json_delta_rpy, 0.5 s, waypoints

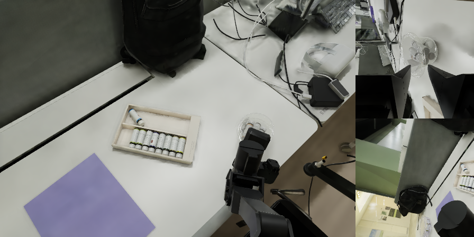R 238 -367 100, 33 -78 -53, -20 49 -85, 30. Camera 155 2 772, 39 -34 -85, -66 -75 0

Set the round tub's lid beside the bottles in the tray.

{"arm": {"position": {"x": 6.0, "y": -17.8, "z": -15.7}, "rotation": {"roll": 0.0, "pitch": 0.2, "yaw": 0.1}, "grip": 0.36}}
